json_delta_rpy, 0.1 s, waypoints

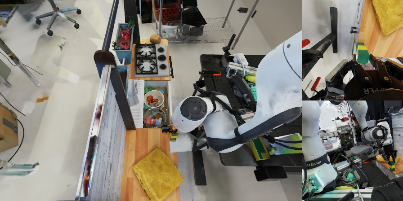R 495 173 82, 3 -20 -98, 99 17 0, 46. Camera 589 478 815, 3 -54 -84, -100 -5 0

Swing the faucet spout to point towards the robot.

{"arm": {"position": {"x": 1.4, "y": 0.3, "z": -0.1}, "rotation": {"roll": 0.1, "pitch": -0.2, "yaw": 0.1}, "grip": 0.56}}
